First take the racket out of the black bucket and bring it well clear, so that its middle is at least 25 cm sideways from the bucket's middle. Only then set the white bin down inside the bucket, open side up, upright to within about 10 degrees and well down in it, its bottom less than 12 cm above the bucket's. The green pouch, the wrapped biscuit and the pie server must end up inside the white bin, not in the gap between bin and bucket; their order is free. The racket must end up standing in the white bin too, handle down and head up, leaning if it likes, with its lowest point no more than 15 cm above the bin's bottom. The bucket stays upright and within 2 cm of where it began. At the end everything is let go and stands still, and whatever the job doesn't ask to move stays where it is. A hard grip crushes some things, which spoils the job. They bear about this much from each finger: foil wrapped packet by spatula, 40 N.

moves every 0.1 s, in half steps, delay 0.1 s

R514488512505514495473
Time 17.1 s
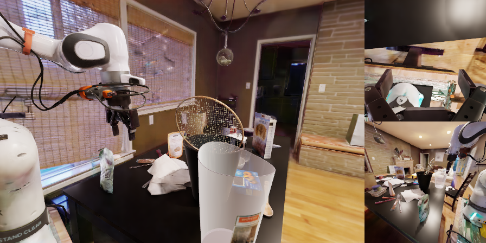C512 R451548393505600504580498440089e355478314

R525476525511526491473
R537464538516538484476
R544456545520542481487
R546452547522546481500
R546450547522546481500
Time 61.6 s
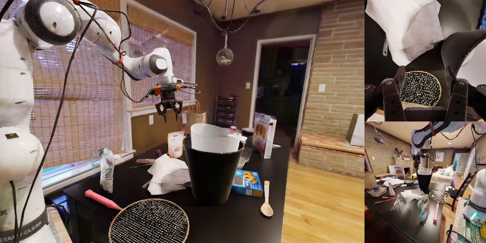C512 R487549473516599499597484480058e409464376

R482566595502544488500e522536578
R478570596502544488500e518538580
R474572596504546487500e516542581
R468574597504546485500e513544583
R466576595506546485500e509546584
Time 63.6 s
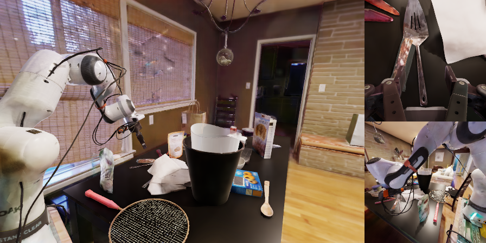C512 R440603521541591497525486404058e403489416

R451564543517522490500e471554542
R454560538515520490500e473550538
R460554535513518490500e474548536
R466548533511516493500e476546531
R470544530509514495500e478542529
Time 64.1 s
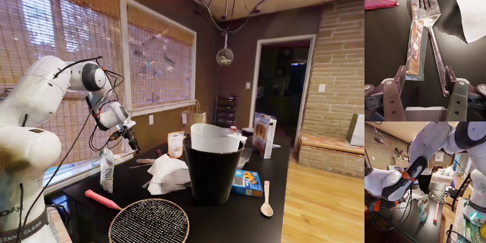C512 R429613525544590500511495401058e399495420

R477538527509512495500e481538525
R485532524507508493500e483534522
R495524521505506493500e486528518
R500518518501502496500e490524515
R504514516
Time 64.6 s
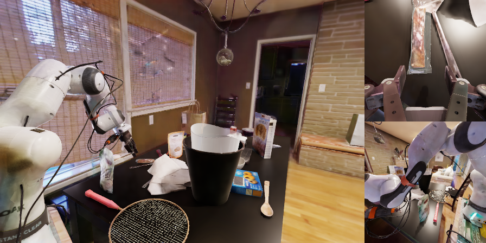C512 R424617527545589502505499400058e396498423

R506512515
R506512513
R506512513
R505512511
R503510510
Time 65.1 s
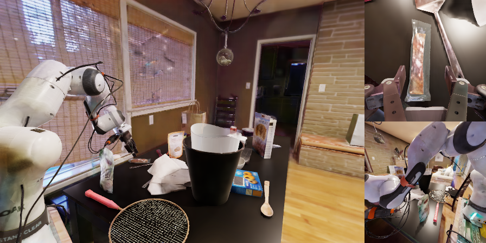C512 R424618528546589502505500400058e396499423

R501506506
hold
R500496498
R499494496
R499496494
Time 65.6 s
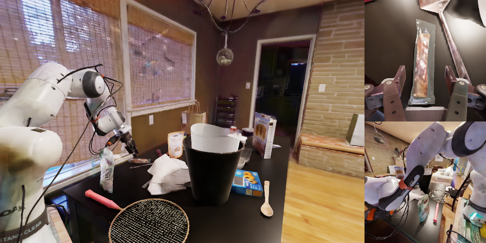C512 R425619530547588503505500400058e395501425

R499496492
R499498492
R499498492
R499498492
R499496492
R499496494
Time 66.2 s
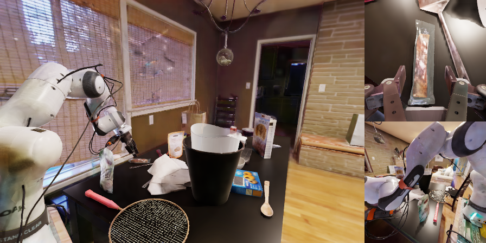C512 R425619530547588502505500400058e395501425

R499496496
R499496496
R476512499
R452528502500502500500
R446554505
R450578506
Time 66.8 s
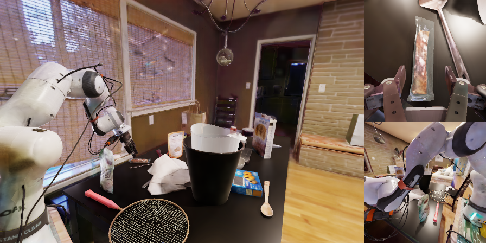C512 R422620530547589502506499400058e395502425

R473578509
R496568515504506499500
R506546519506504499500
R507528523508504499500
R505518524508504499500
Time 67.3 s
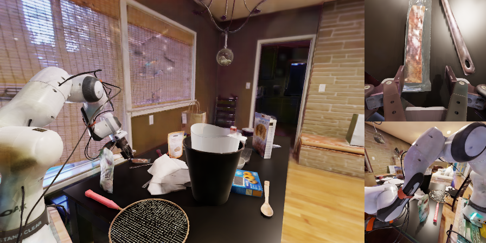C512 R417629527547588499505496400058e392506427

R503514524508502499500
R501516522508502499460
R503518520508502499460
R502516518506502499460
R504514514504500499460
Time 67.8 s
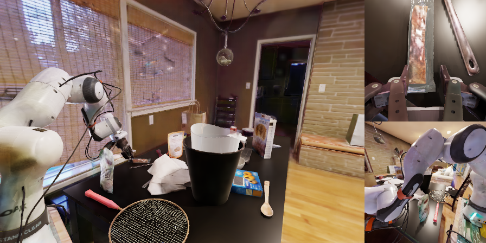C512 R417630529546589500504498400040e392507428

R504506512504500499465
R503502508502500500474
R502502502502500500474
R502502500500500500474
hold
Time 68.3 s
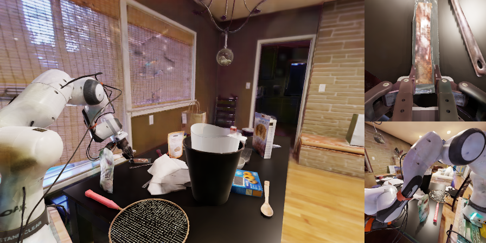C512 R418631531547588502503500400026e393509428

hold
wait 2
R514460484497490510490
R529420472494482519490
R526420470494482519490
R518428467496488515490
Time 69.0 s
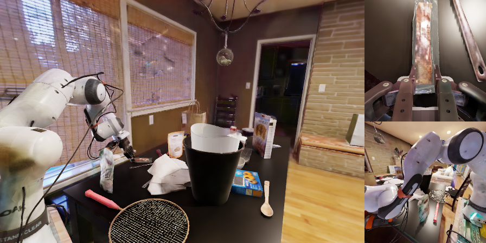C512 R421628532544590503507500400026e395508428

R498448466495492511490
R478472467495494507490
R472484469495496507490
R476486473495496505490
R485484478497498504490
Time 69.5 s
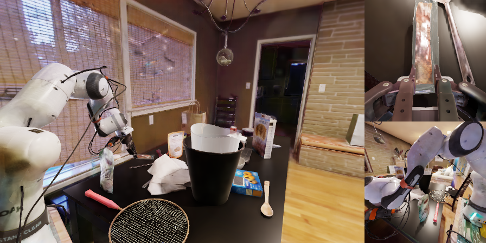C512 R423623530540591504510500401026e399502425

R494484483
R498488488
R503496494
R504502498
R504506501
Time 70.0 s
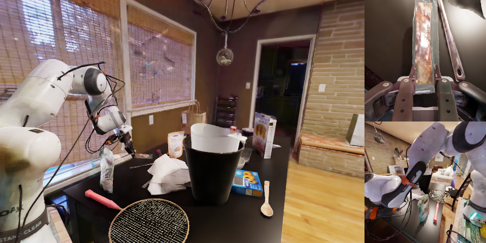C512 R421620527538592503511499401026e398498422

R505506505
R503504508
R501504508
R499504508
R499504506
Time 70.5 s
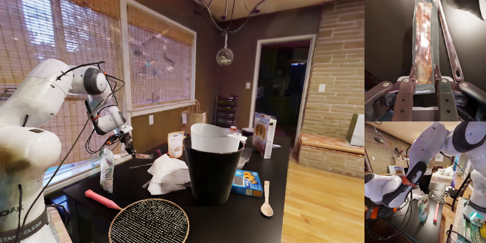C512 R422620527539592503511499401026e398498422

R499504506
R501504506
R501504506
R501504506
R501504506
R501502506
R501502504
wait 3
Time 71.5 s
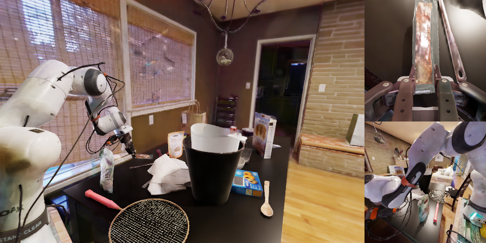C512 R422621528539592503511499401026e399498423

hold
R527464478496486502490
R553430457495470507490
R578402436493456509490
R593384409491448511490
R562408414493462511490
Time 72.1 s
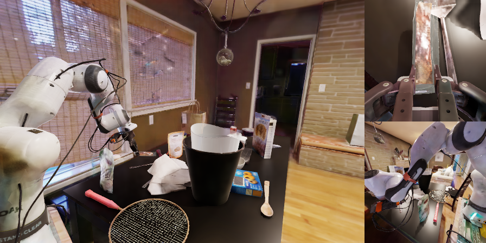C512 R430614527537593507524497403026e402494419

R552412405491460509490
R544416402491454507490
R551414397491446505490
R567408393493442505490
R574404388494442503490
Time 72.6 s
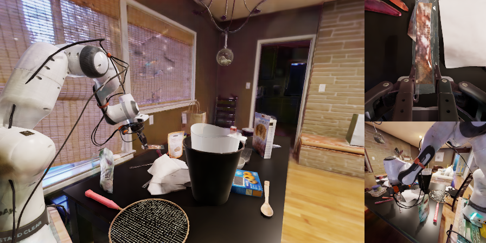C512 R445599516531595511549495413026e410481405

R576404385494440503490
R572406386494440501490
R568410388494440501490
R565410393496440499490
R565412397496440499490
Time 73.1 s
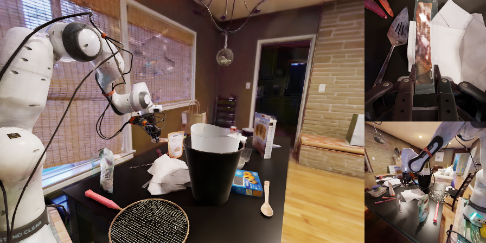C512 R464583501523596518576494435026e413470389

R566412399496440497490
R568412399496438497490
R566414399496440497490
R565414397494440497490
R564412399494440497490
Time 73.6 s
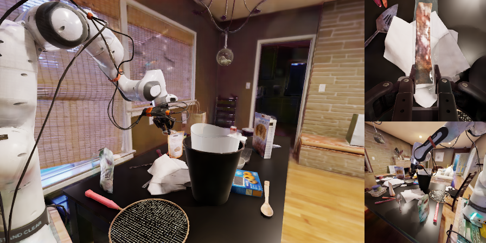C512 R481567486516596525593494465026e411465377

R566410403494440499490
R573408408494440499490
R577408411494440501490
R582412415492440501490
R584416419492440501490
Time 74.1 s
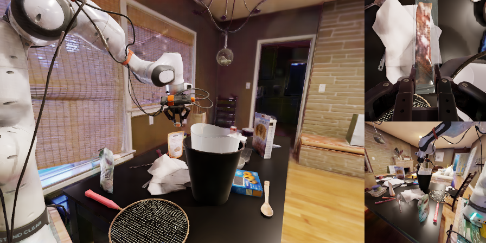C512 R497551470507596527600493500026e410462370

R578428430492446501490
R575444440492452501490
R570456451490456501490
R571466455490458501490
R575468452488458500490
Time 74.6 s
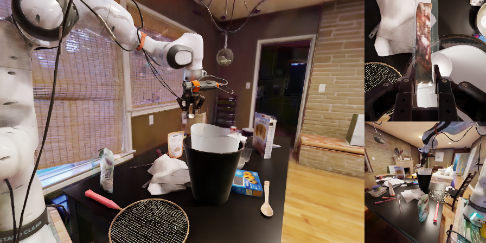C512 R512538456500597524595492530026e415464369

R576470450488460500490
R581474443484462498490
R585476439481462496490
R585478439481464494490
R589482438481464494490
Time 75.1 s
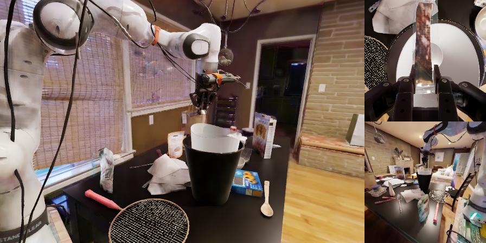C512 R524532448496598519586494551026e425468372

R593484436479464495490
R591488436479464493490
R582518447476470487490
R573548456476476483490
R558564464475482481490
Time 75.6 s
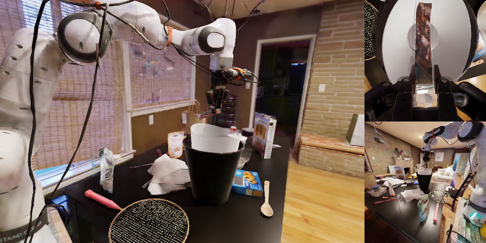C512 R538531439498600509573495568026e435474375

R545578476477488477490
R532586484479492475490
R520594485478494473490
R508572483483498478490
R504574481483500478490
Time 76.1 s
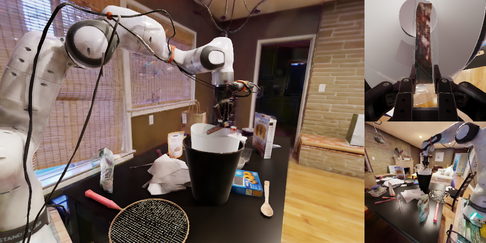C512 R546546438510600499567495574026e437477378

R503574477485502476490
R505582477482502472490
R497566478485502478490
R493568479485500478490
R497570478487500477490
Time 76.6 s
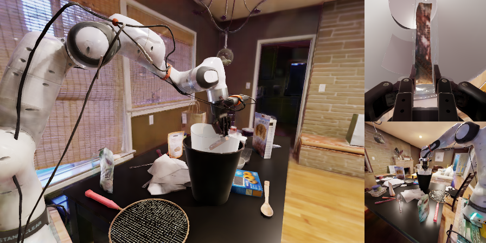C512 R549562438521597491566492575026e436477380

R501580478487498475490
R497568478488500481490
R498574482488498481490
R500576486489498479490
R504586487489498477490
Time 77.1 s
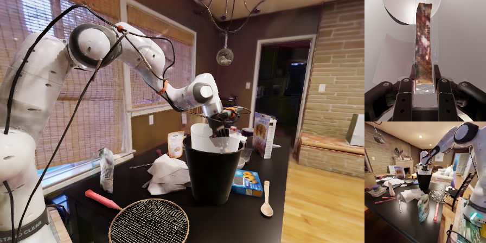C512 R550576437532594485564491576026e436478382

R500572488492498481490
R499568490494498485490
R499558492495498489490
R501550492496498488490
R499544494497498490490
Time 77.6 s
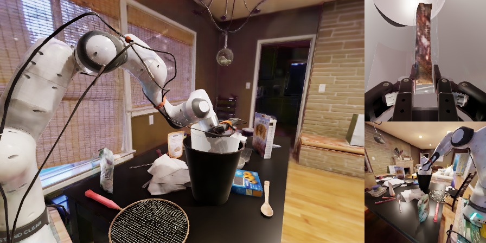C512 R551590436539590481562489577026e438481385

R499538494499498490490
R497532494499498492490
R497524494499498492490
R495520493499498492490
R495514495499498494490
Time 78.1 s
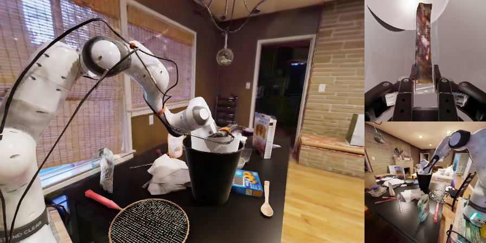C512 R551596436542589481561488578026e439484387

R493514495
R493516495
R493516495
R493512495499500496514
R493508493498500496514
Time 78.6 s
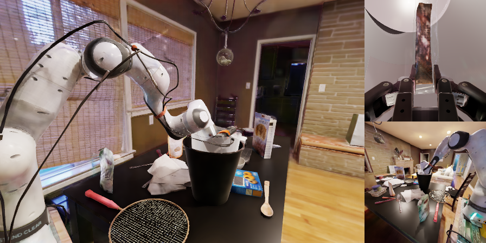C512 R551599436543589481561487578026e440484388

R493508493498500496514
R493508493498500496507
R493508493
R493508493
R493506495
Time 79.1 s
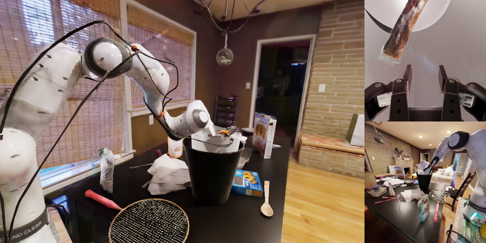C512 R551599436544588480561487578040e440485388

R493504495
R496502497
R496500499
R496498499
R498496498
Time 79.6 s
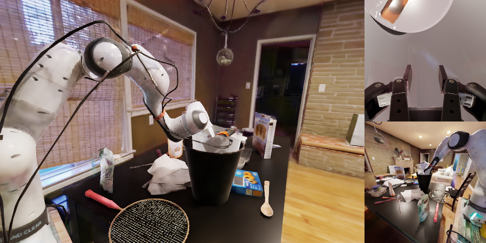C512 R551600435544587480561487578040e440485388

R498496498
R498496498
R498496498
hold
hold
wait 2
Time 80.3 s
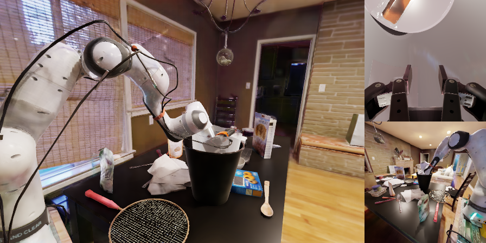C512 R551600435544588480561487578040e440484388

hold
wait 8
R498458500501500504500
R496412501503502508500
R492372501506504515500
R488346502509504521500
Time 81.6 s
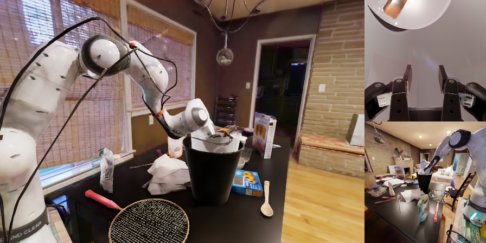C512 R551595435543588480561487578040e438482386

R486338504513504527500
R485344506516504530500
R479352509516504532500
R477360513516502534500
R465368523516504532500
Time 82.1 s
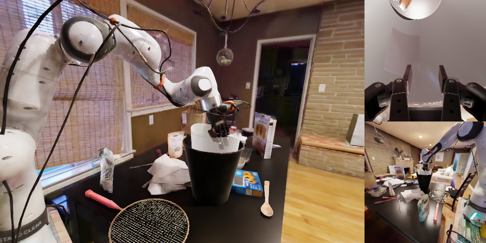C512 R548565434529594485566491574040e432474378

R451374530518508532500
R434390549517516522500
R417402563518522516500
R404412573517528508500
R395418576515532506500
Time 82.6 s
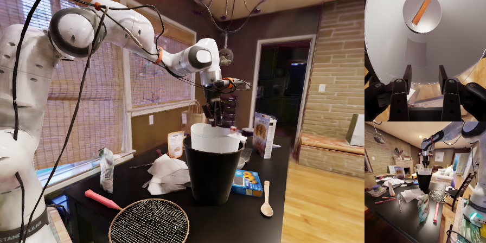C512 R537542439516598492573493568040e427470375

R391418576515536504500
R389418575515536504500
R422444550513528504500
R453468528509518505500
R481492510505510505500
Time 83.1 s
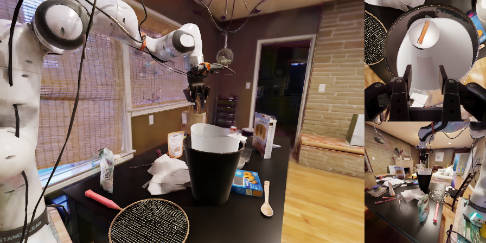C512 R519527451516599496583489554040e419466374

R493508505505508505500
R495510507505506505500
R497508506505506505500
R499504506502504504500
R503502506
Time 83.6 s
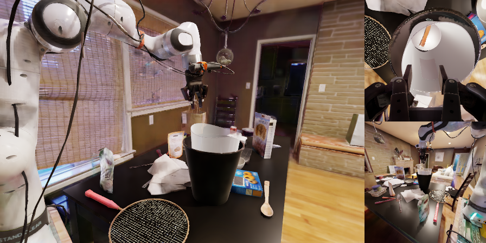C512 R518527451514599497585489551040e418466374

R503502506
R503502506
R502500504
R502498504
R502496504
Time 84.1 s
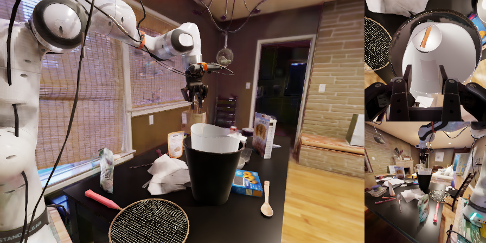C512 R517528452513599497586490550040e418466374

R502496504
R502496504
hold
hold
hold
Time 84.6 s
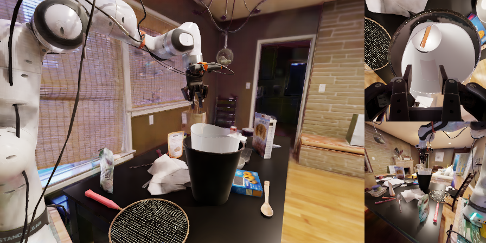C512 R518527452513599498586490550040e419466374

R500502502e500500500
R499504504500502500500e498500500
R497510508500504498500e498500502
R494514515500510498500e499500504
R493522521499514496500e499502506
R493528527499518494500e499502508
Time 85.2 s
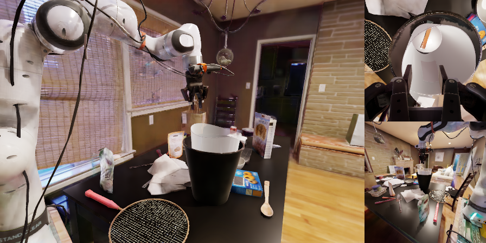C512 R517528453513599497587490548040e419467375

R494534531501520492500e499502510
R496540535500522488500e498504512
R495546537498526486500e496504515
R491552539498528484500e494504517
R487558542500532484500e492504517
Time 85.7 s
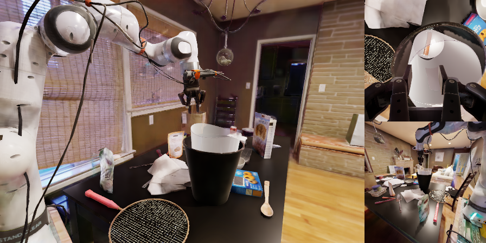C512 R514534460513599496593489534040e420468378

R485562544500534482500e492504517
R482564545502534482500e490504517
R478566547501536480500e490504519
R472568550503536479500e488504520
R468572550505538479500e487504522
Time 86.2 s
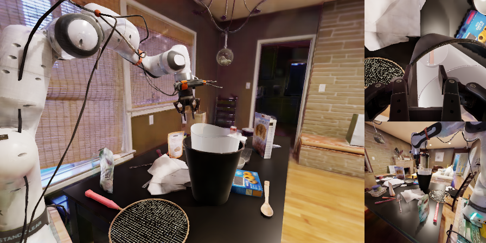C512 R509545471518598494598483512040e420470383

R462574553507538479500e487504522
R458576554509540479500e485506524
R454576554509540479500e485506524
R449578555511538478500e483506524
R445580555513538478500e481506527
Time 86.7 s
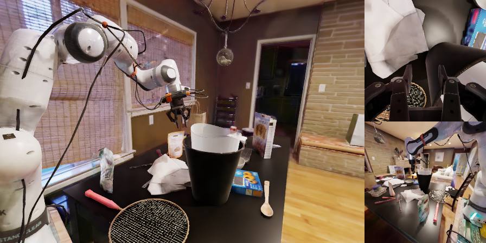C512 R500559484524597492596475485040e419473389

R438580554516538480500e479506525
R432580551518538480500e479506525
R428580550518536482500e477506525
R423580546520534481500e475506523
R419580545522534483500e475506523
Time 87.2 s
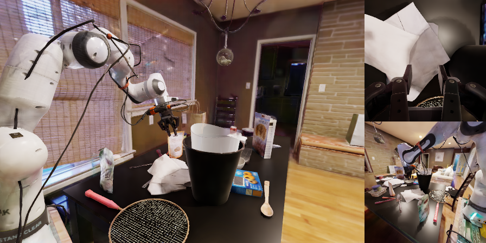C512 R486574497531595494586470458040e417476396

R417580541522532485500e475506523
R414578535523532487500e473508522
R411576531523530489500e473508522
R409576528523530491500e472506520
R406574524523528491500e470506520
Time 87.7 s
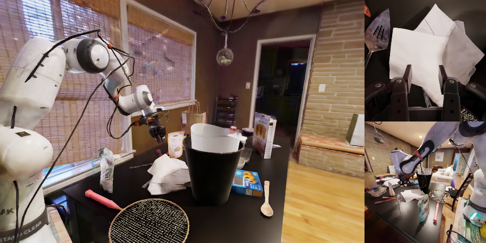C512 R468589506535594499572472436040e413479403

R406572518523526493500e470506518
R407570514524524495500e470506516
R408566510524522497500e472504514
R410562503522522497500e471504512
R413558499522520499500e473502511
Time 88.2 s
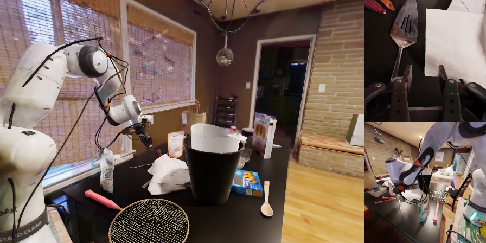C512 R449603512537593504557481420040e408482408

R415556497520518499500e473502509
R420552492518516502500e475502507
R426548489516514502500e477502507
R432542489516512502500e476500505
R438538486514512502500e478498503
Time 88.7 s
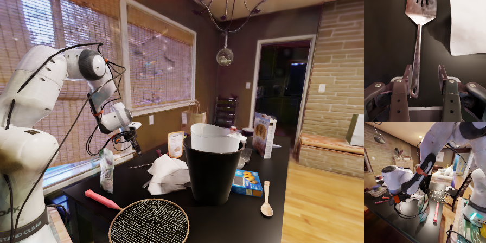C512 R433613514536593509545491411040e404485411

R444534485512510502500e480498501
R452528484510506503500e484496500
R462522483510504501500e486494498
R472516483508502501500e489494495
R480510482506500501500e491492493
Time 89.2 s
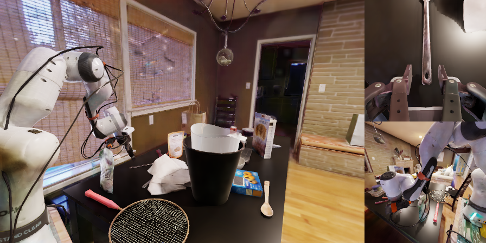C512 R424619514535593511537498407040e401486413

R488506483e495490493
R492502485504496499500
R494502485502494500500
R494502485502494500500
R494502485502494500500
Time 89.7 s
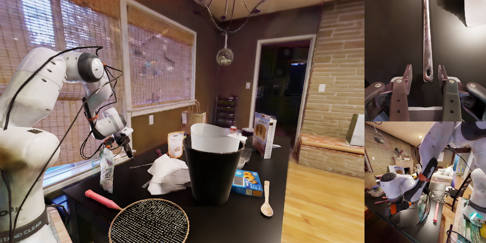C512 R423620513534593512535499406040e401486414

R494500485502494498500
R496496488
R497490490
R499488494
R500488498
